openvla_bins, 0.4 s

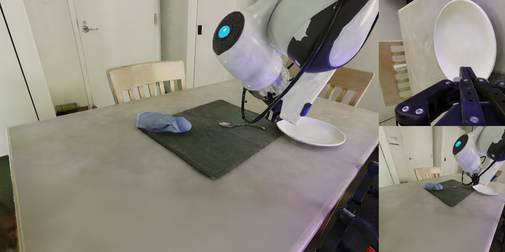R 289 -41 564, 67 32 67, -53 84 13, 3. Camera 322, 4 -88 -47

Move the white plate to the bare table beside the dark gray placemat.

111 152 126 125 131 127 78
